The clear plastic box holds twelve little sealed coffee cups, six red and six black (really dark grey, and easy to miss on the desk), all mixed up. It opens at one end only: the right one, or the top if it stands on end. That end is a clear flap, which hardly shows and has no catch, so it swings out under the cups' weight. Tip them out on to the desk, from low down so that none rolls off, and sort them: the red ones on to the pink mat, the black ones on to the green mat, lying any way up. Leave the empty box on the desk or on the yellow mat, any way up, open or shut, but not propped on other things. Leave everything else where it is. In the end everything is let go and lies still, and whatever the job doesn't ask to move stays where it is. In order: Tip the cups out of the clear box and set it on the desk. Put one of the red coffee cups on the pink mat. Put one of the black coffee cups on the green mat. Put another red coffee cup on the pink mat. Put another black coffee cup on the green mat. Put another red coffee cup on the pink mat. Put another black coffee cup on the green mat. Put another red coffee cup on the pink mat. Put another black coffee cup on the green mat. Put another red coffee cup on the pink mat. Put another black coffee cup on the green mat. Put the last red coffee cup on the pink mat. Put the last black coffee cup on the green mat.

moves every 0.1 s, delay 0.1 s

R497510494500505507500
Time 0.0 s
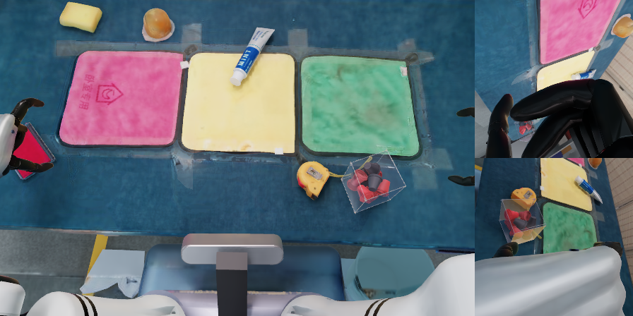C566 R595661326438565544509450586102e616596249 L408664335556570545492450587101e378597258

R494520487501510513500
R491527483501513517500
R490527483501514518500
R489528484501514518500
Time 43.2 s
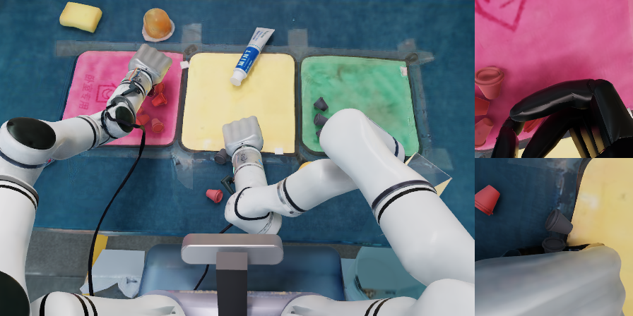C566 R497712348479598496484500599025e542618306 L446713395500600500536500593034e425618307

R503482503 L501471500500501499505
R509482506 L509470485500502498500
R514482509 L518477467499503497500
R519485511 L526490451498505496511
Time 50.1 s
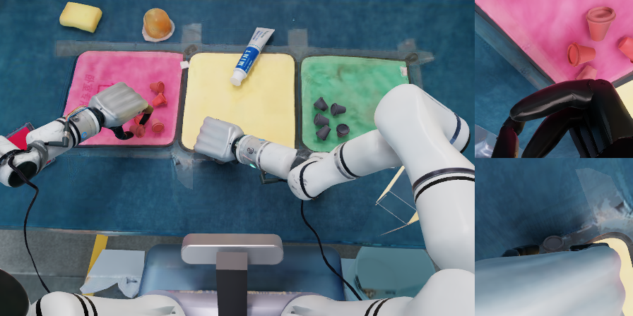C566 R488713348500600500410500544028e558613309 L431703365519597486563499577025e400602299

R502502500500500499489 L472523521502504503490
R502501500500500500491 L490532509502504503490
R502495500500500500491 L502526498
R502489500500500499491 L502513498
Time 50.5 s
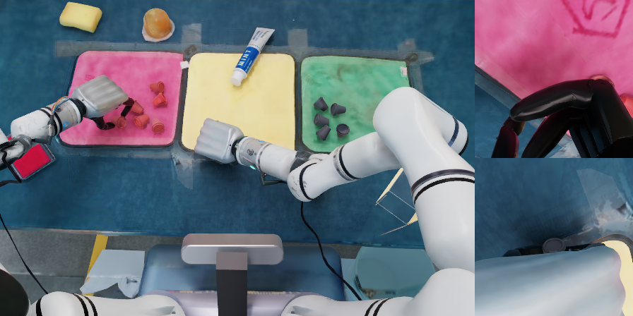C566 R488712347500600499410500544028e558611310 L425712369515598487566500575025e404611299

R502484502500501500490 L503503500500500499522
R503482503 L502500499500500499522
R510482504501504500490 L501487500500500500511
R516482505501505500490 L501474500500500500505
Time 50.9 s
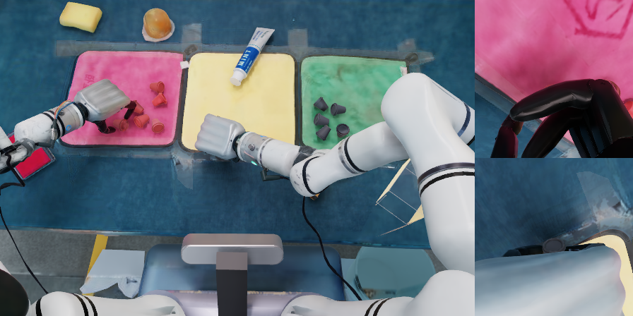C566 R489706348500600500411500546028e560607311 L426711368515598486566501575035e404609299

R521486505500506500490 L498461502
R523488507501506500490 L495456500
R523494506500505500490 L478466494500500500540
R523498506500505499490 L462478488500500500540
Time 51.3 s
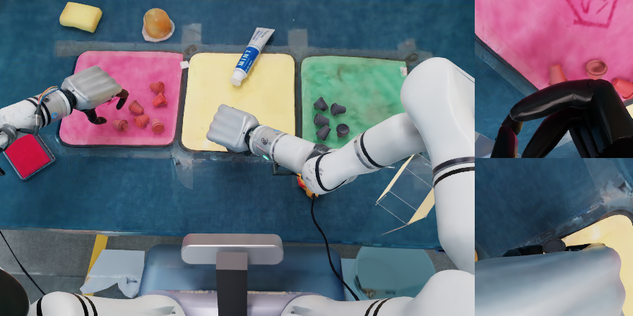C566 R498702350500600500415500553028e564602311 L420695367517598486565500576063e398597299

R514499503 L458492483500501501540
R505500501 L464497485501501501527
L482501491500501500513
L496501496500500500505
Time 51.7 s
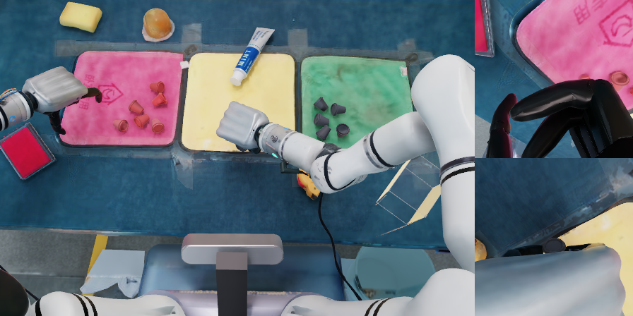C566 R501702350500600500416500555028e566601311 L407694362515598486565501576094e395595296

L504500500
hold
hold
hold
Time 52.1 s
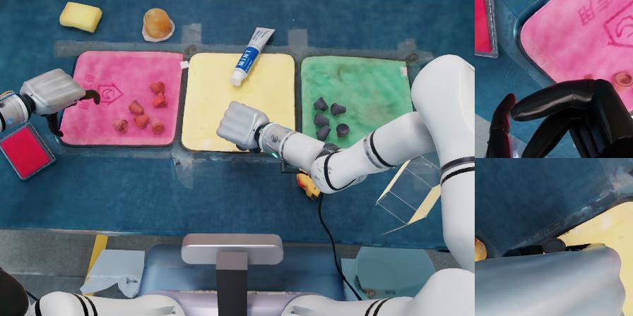C566 R502701350500600500417500555028e569600311 L408694362516598487565500576094e395595295

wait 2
R515496503500501500490
R530493506500503500490
R547491511500506500490
R555491511500507500490
R561493513500507499490
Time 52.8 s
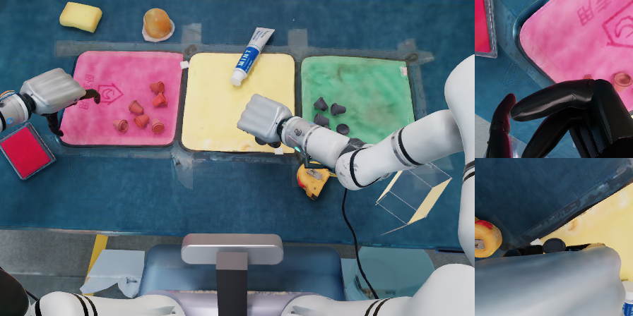C566 R521698354499600500422500562028e579596307 L408694362516598487566500576094e395595296

R561494512500507499490
R563496513501507499490
R563498512500507499490
R564501512500507499490
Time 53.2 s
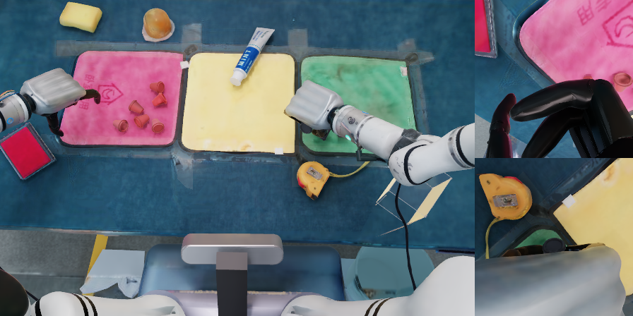C566 R546696360498600499429500571028e591594300 L408694362516598487566500576094e395595296

R563501513501506499490
R555516511501506498490
R546529509501506498490
R523537502499504499490
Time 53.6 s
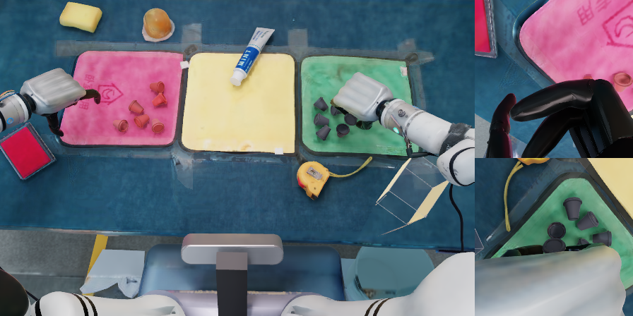C566 R566702364499600500436499577028e595598296 L408694362516598487566500576094e395595296

R508537500500502499490
R497524499
R498512497
R499502500500500500522
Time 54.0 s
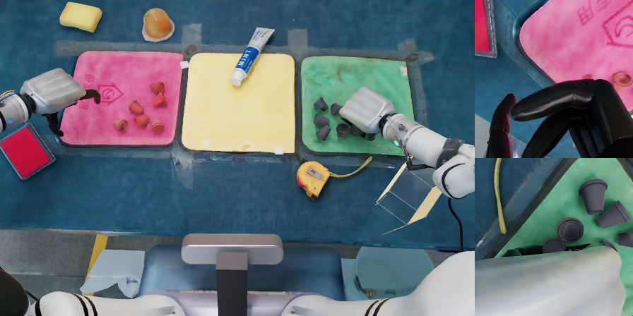C566 R568712364500600500437500578028e593607296 L408694362516598487566500576094e395595296

R499500500500500500522
R500487500500500500510
R500475500
R503462502
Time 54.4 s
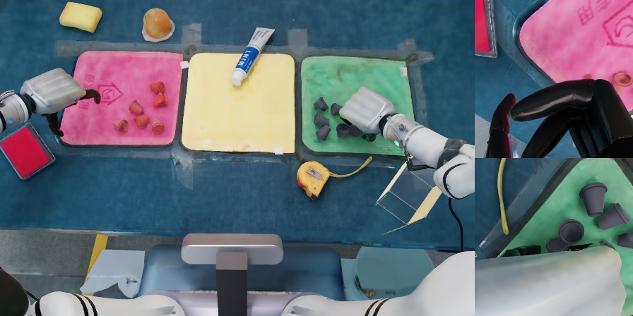C566 R568708363500600500437500578038e595602295 L408694362516598487566500576094e395595296

R505456500
R523465494500501500540
R538478486500500500540
R543493482500500499540
